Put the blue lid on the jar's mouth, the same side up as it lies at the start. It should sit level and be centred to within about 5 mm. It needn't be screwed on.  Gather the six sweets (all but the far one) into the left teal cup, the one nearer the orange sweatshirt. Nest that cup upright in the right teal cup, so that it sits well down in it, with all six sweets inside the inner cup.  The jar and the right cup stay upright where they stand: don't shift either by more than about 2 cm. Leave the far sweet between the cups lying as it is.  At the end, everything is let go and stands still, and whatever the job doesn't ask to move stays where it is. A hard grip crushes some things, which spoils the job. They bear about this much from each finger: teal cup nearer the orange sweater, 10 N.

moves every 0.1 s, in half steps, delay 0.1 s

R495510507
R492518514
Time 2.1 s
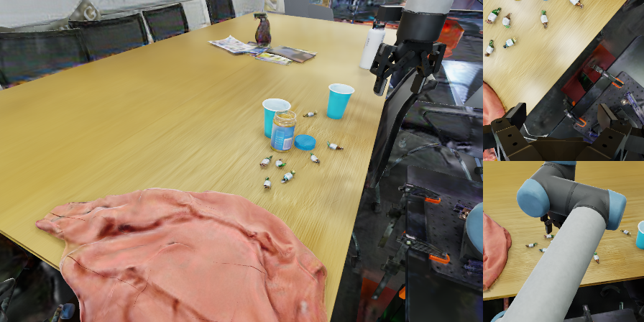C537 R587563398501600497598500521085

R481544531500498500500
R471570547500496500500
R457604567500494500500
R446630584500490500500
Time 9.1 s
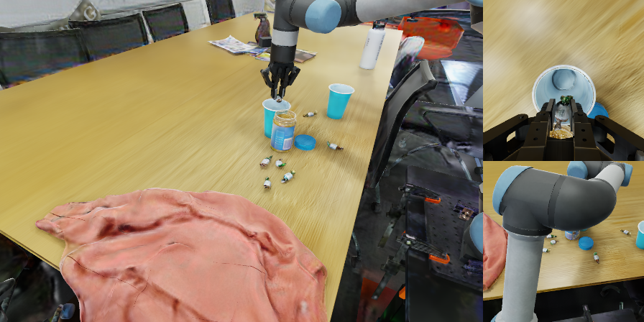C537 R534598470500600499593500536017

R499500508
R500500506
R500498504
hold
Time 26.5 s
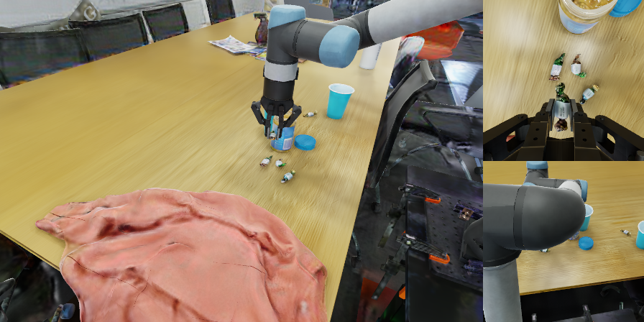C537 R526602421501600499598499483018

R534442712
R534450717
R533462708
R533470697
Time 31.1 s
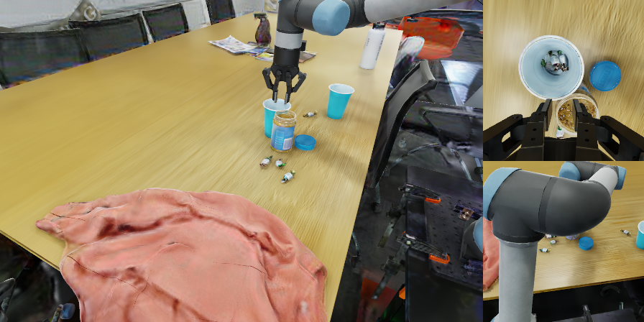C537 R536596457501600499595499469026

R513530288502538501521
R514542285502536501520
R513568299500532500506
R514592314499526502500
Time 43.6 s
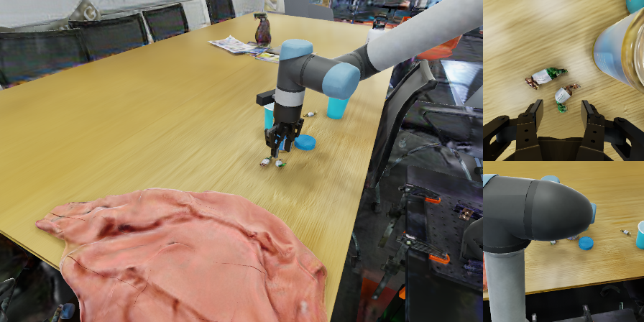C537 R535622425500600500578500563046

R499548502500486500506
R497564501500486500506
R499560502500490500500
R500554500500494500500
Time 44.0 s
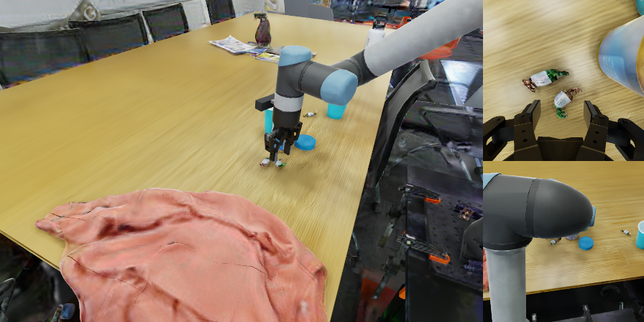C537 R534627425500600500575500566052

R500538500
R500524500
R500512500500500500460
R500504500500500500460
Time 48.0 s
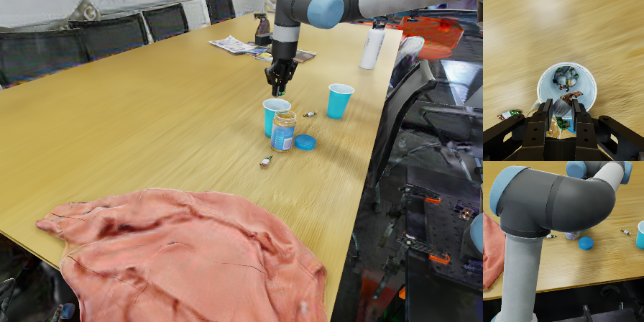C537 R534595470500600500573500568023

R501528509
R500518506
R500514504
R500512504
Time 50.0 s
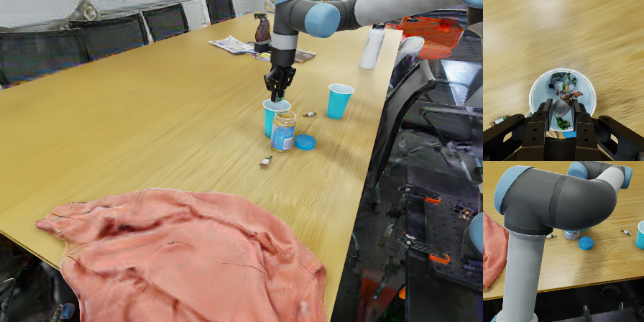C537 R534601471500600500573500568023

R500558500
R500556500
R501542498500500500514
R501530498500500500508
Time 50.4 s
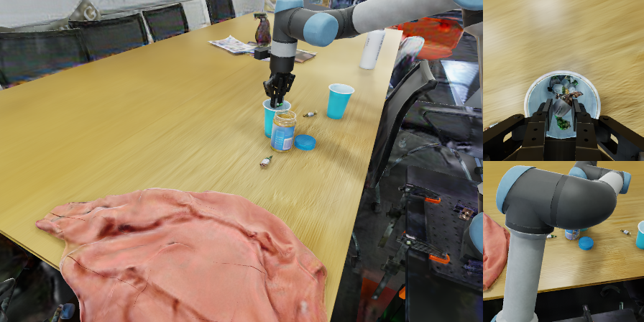C537 R534606471500600500573500568023

R501520498500500500508
R501514498500500500508
R500510500
R500508500
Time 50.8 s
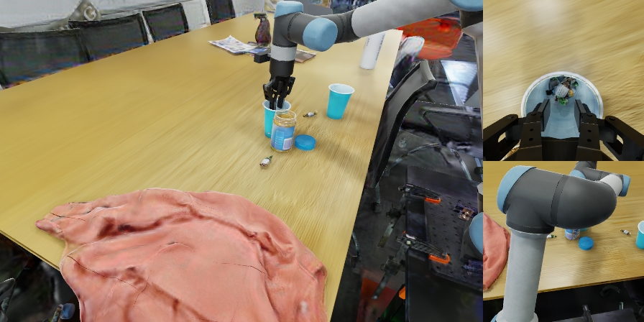C537 R534608471500600500573500568031

R500508500
R500506500
hold
hold
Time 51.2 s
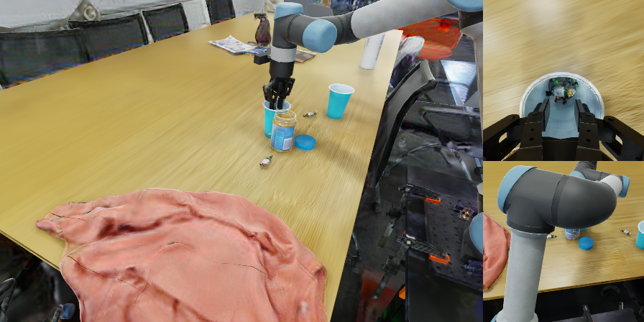C537 R534609471500600500573500568031

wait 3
R499484497500506500500
R499468497500514500500
R496438481500536500500
R491408467500556500500
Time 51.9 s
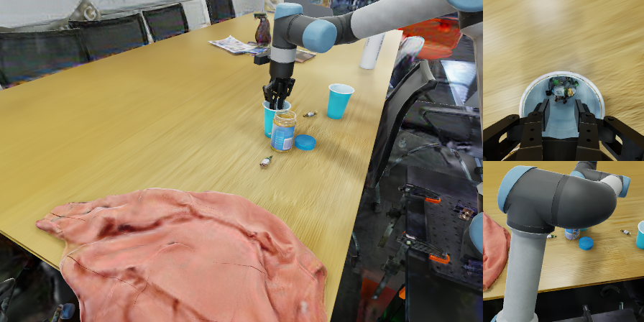C537 R534609471500600500574500567031

R481404428502586501500
R473408393502610501500
R464430360502632501511
R459450334502648501511
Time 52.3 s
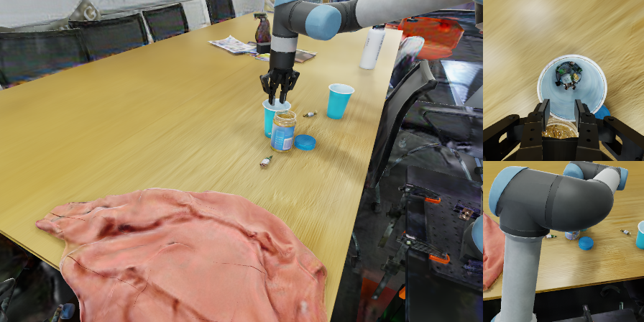C537 R533601466500600499589500545031

R458486319502650501511
R455514311500650500511
R460562326502620501500
R464604343502590501500
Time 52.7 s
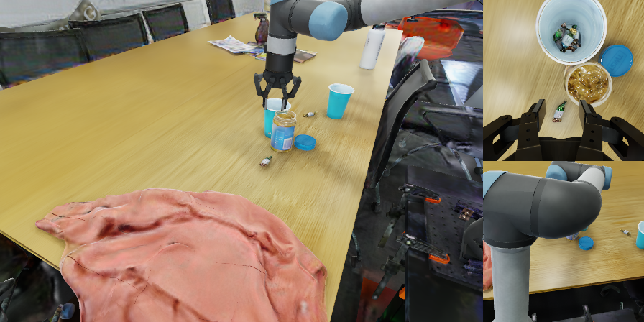C537 R529597447501600499599499488041

R473628380502558501500
R481640416502532501500
R488622448500516500500
R493602469500508500500
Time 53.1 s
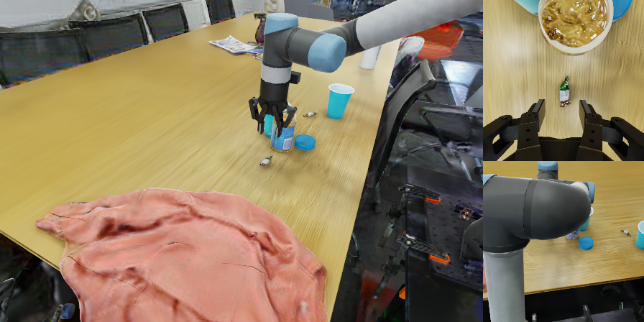C537 R525611429500600500588500453042

R496568481
R497540490
R498522493
R498510495
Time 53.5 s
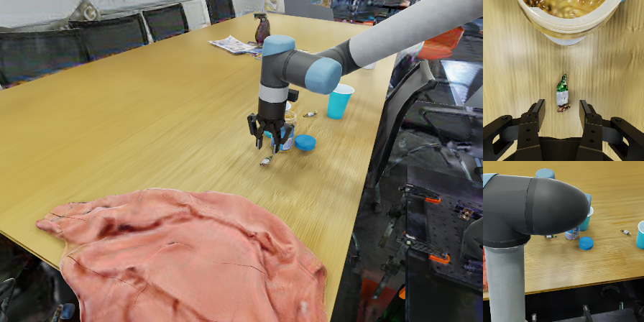C537 R524621427500600500587500451042

R498504495
R497502497
hold
hold
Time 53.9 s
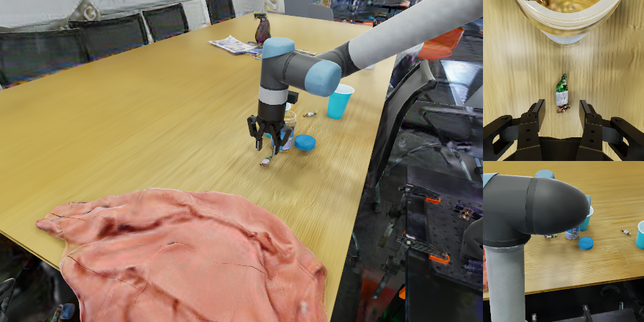C537 R524622427500600500587500450042

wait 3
R500514500499496502500
R500528500499494502500
R501548498500492500500
R501564498500494500500
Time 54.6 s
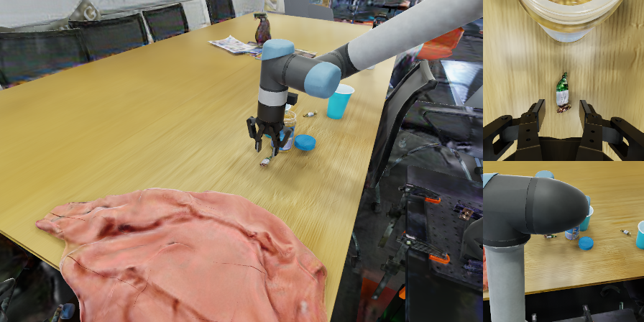C537 R524623426500600500587500451042

R502562501
R502554501
R502538501
R502524501
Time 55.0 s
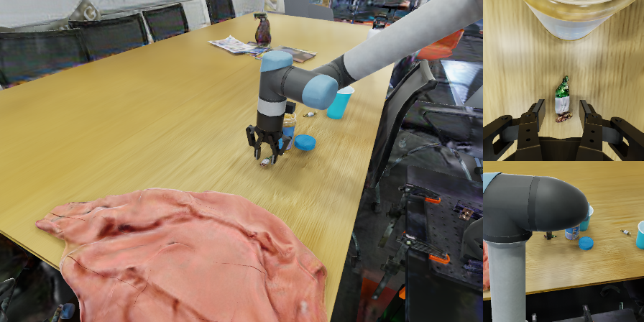C537 R524630426500600500588500453042

R502512501500498500460
R502504501500500500460
R502502501500500500460
hold
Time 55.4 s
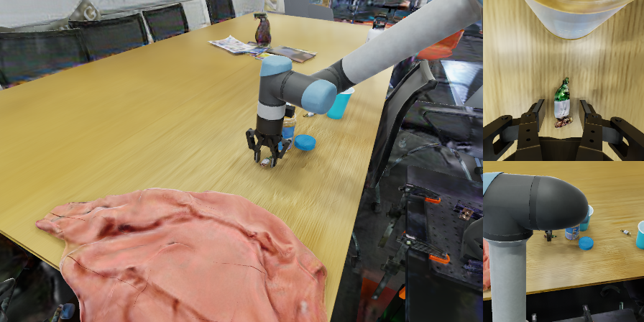C537 R524633426500600500589500454035

R502498501500500500473
R502498501500500500485
R502498501500500500485
R502482501500500500485
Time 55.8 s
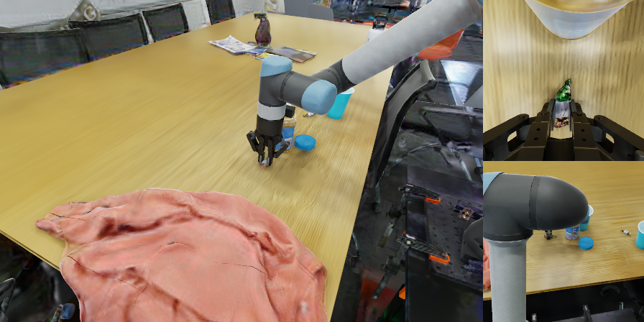C537 R524633426500600500589500454015

R502468501
R501430503
R500394504
R501350515
R502316522
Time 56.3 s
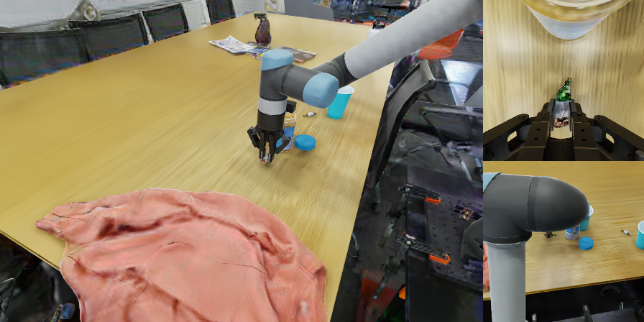C537 R524627426501600499589499454015

R506296539
R511284556
R519302584
R525324608
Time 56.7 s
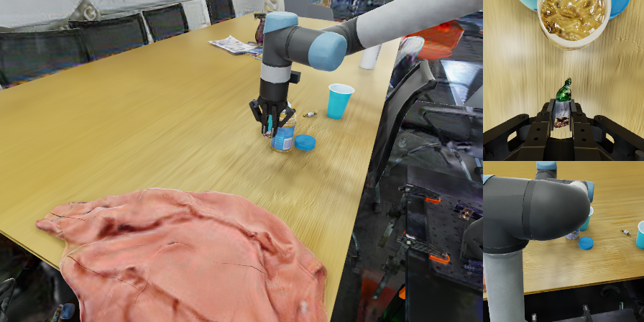C537 R525605430501600499589499454015

R533374641
R539420667
R543464684
R544498693
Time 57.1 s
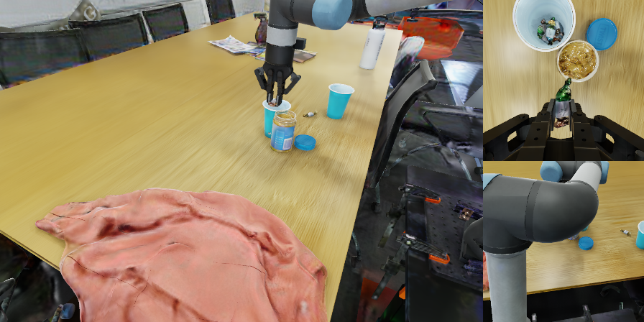C537 R528590445500600499589499454015

R539534667
R533562641
R523570597
R514568563
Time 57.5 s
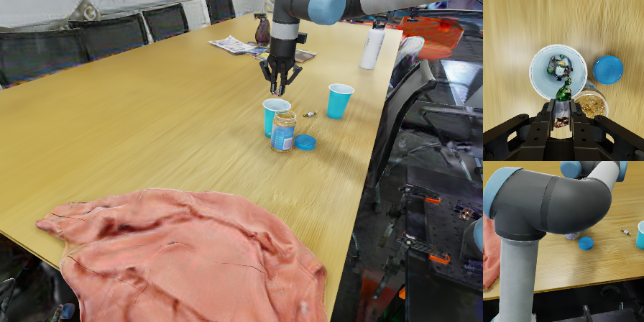C537 R533593465500600500589500454015

R507548537
R505530521
R502516511
R502508507
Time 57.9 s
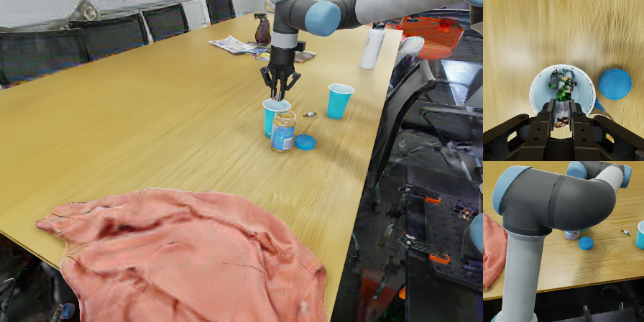C537 R534599470500600500589500454015

R502502505
R501500503
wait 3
R500512500
R501522503
R501544503
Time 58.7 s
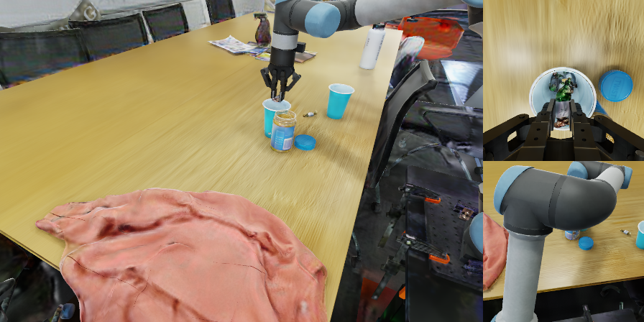C537 R534600471500600500589500454015

R501562503
R502564501
R502560501
R502544501500500500514
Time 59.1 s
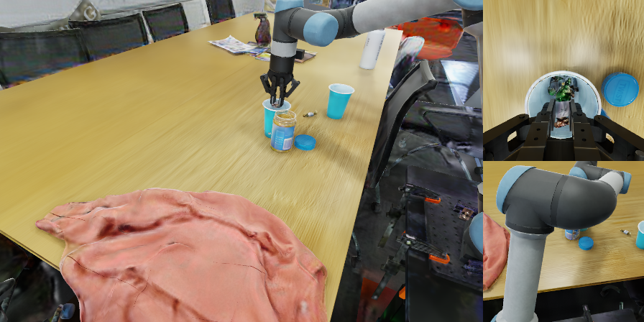C537 R534606472500600500589500454015

R500528500500500500508
R500516500500500500508
R501508498500500500508
R501506498
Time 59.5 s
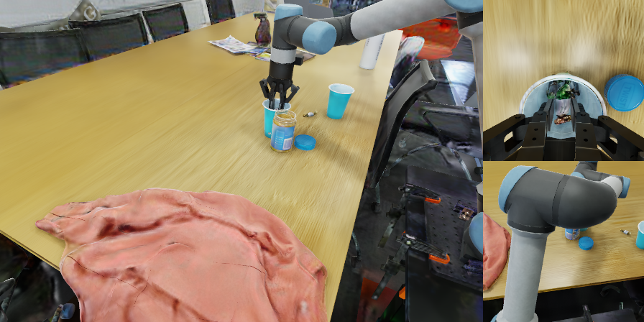C537 R534610472500600500589500454023

hold
hold
hold
hold
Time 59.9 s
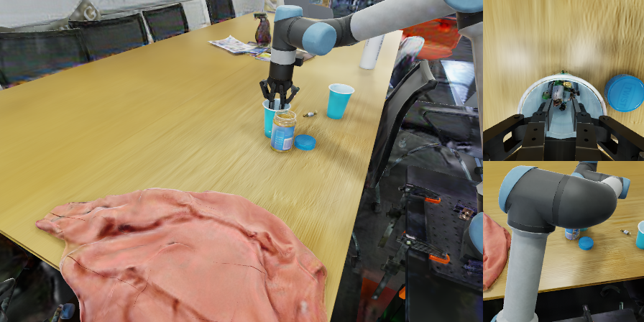C537 R535611472500600500589500454023

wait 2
R498486499501498503500
R498474499502496505500
R500444500507490516500
R502416501511486526500
R519410495515482534500
R536414490515480538500
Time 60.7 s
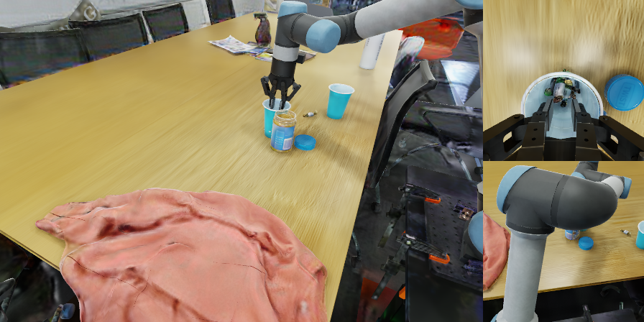C537 R534608471496600501590504456023

R558440482517478539505
R578466476516476541505
R571488476515480534505
R562500479513484527500
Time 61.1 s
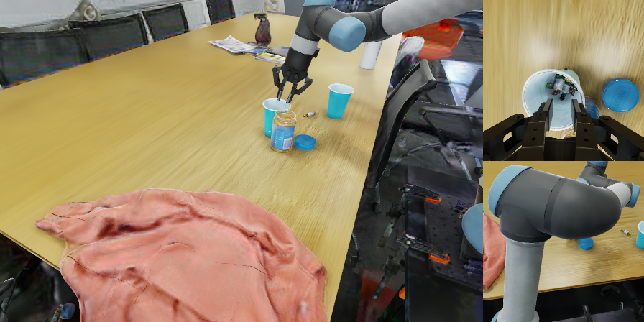C537 R541600470479598506591522465026

R540502485510490519500
R524500492506494511500
R512496496504498506500
R505494498
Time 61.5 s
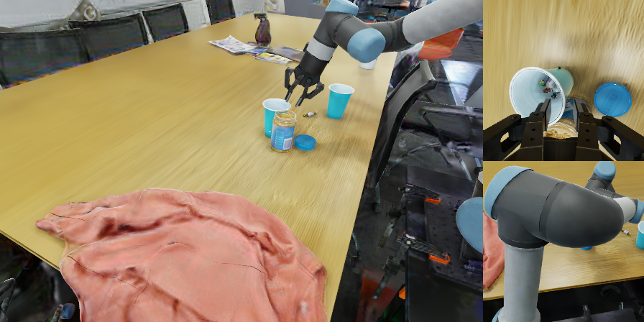C537 R546601468470595509590531471028

R503492499
R502490501
R500492500
R499492502
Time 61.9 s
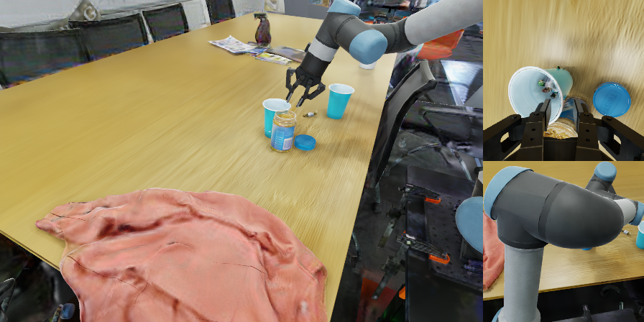C537 R547601467469595509590532471028

R500496500
hold
hold
hold
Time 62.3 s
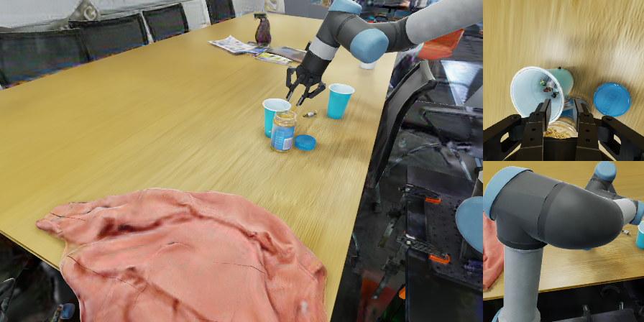C537 R547600467469595510590533472028

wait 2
R495514502
R492524503
R485542505
R480558507
R479558505
R481554504
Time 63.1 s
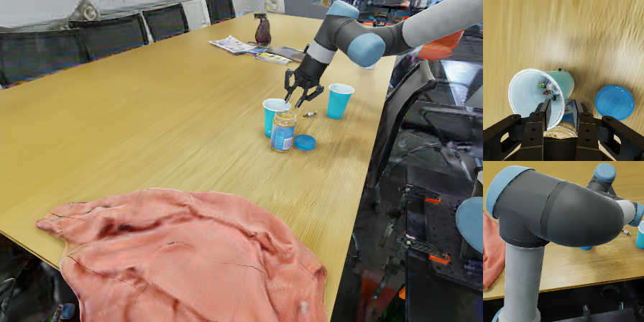C537 R546603468469594510590533471028

R487540501
R490528498
R494518498498498499483
R495514496498498499483
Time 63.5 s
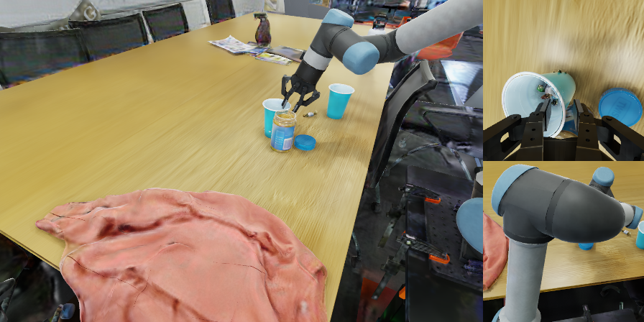C537 R544608469469594510590533471028

R497510497500498504483
R495508496502500507490
R494506498503500514500
R496504499506500517500
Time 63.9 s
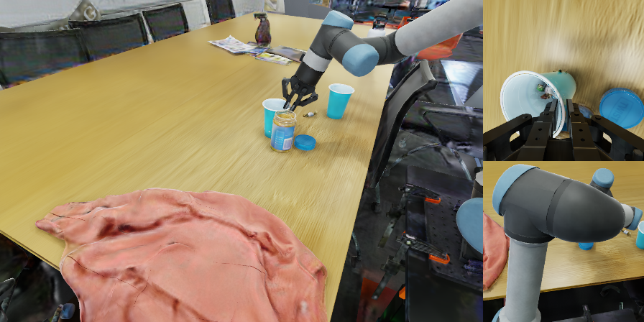C537 R544609469467594510590534472011

R497502501505500519500
R499500502507500520500
R501496503506500517500
R501492503505500515500
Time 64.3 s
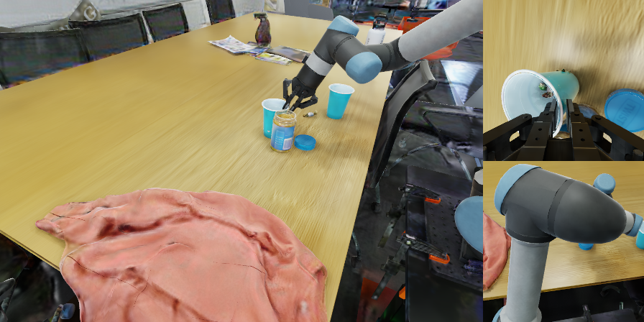C537 R543609469461591512587541473011

R501488503503500510500
R500482504502500507500
R502478505
R502474507
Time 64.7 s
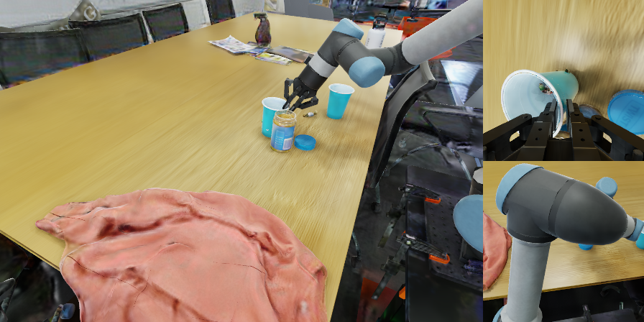C537 R543609469456589513585546474011

R502474507
R502474507
R502478507
R502482507
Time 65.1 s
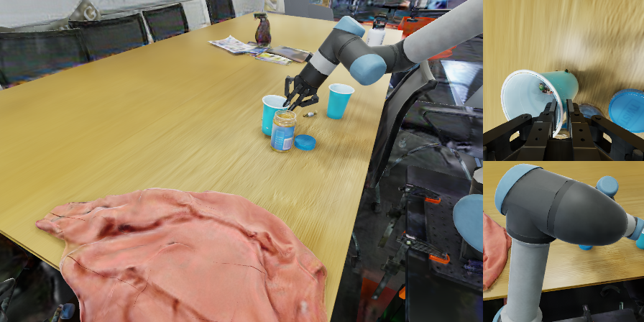C537 R543607469455589513584547474011

R500484506
R500486506
R500488504
R500492504
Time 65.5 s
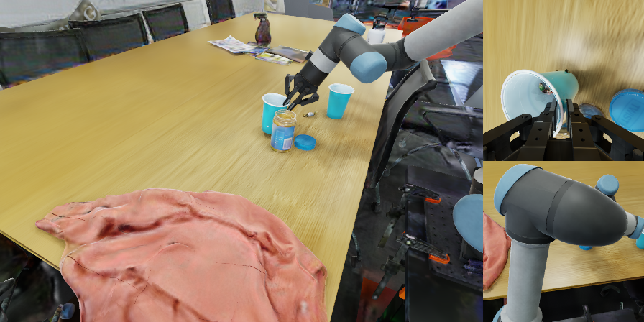C537 R543606469455588513584547474011

R501496503
hold
hold
hold
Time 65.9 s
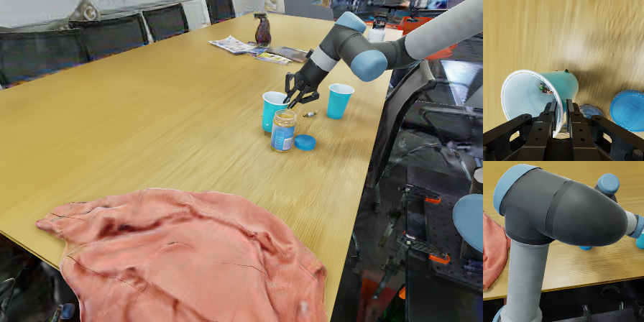C537 R543605470455588514584547474011

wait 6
R499488502
R500472506
R511438521
R523404535499500497500
R556388554
R588384566500500496500
